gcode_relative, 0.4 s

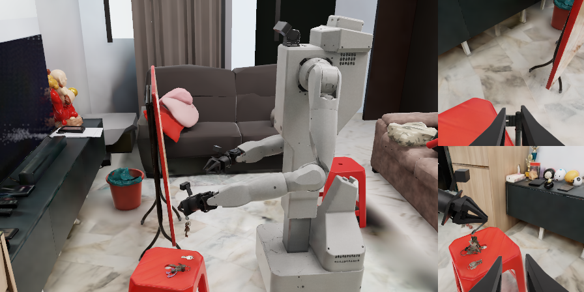R 506 56 312, 77 63 -8, 63 -77 0, 22. L 636 268 229, 60 -64 -48, -72 -69 2, 14. Base. Camera 602 1826 1092, -8 -94 -34, -100 9 0

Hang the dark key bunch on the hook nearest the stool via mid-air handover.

T1 G91 G1 X0.0 Y0.0 Z0.0 A0.0 B0.0 C0.0 S22.1
T2 G91 G1 X-10.5 Y-38.1 Z33.7 A-3.2 B-3.3 C-3.4 S8.4
